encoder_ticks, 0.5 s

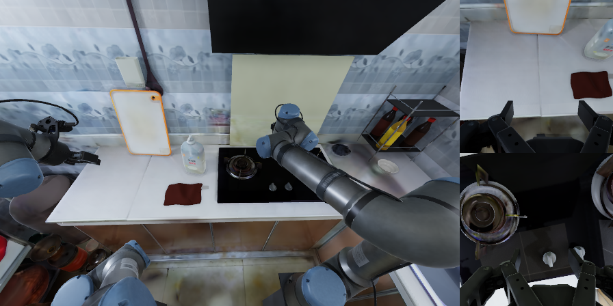R joints -69 -93 -102 -68 86 32, 549 -334 390, 13 -2 -99, -20 -98 -1, 70. L joints -46 -54 -111 -86 69 41, 374 433 559, 47 -5 -88, -4 -100 3, 88. Camera -71 -68 1054, 70 -4 -71, -4 -100 2
1268,993,889,1270,3029,2409,70,1525,1437,781,1074,2837,2519,88

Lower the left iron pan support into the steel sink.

1270,802,1032,1241,3073,2462,71,1525,1437,781,1074,2837,2519,88
